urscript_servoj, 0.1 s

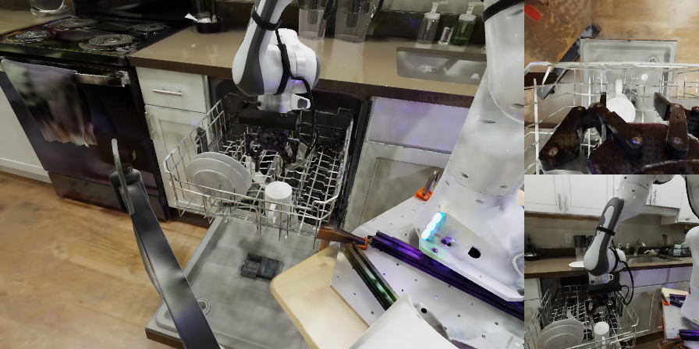R joints 24 24 -5 -140 35 154 37, 403 154 -127, -18 17 -97, 76 65 -2, 65. Camera -160 548 387, 67 -43 -61, -54 -84 0
servoj([0.4258, 0.4270, -0.0893, -2.4415, 0.6121, 2.6806, 0.6479])
rq_move(57)

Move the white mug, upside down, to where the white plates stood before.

servoj([0.4522, 0.3789, -0.1167, -2.4768, 0.5736, 2.6427, 0.7059])
rq_move(56)
